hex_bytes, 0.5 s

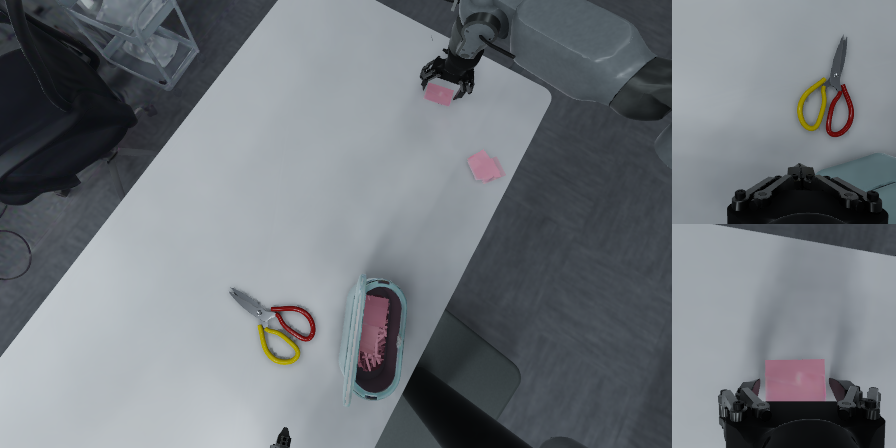R 279 754 506, 4 99 12, 94 0 -33, 80. L -66 584 -205, 3 96 27, 34 -27 90, 0. Camera 762, 2 98 21, 100 -2 0

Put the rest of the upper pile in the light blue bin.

7FB7F87F08008008002DC800800800800800800FFF
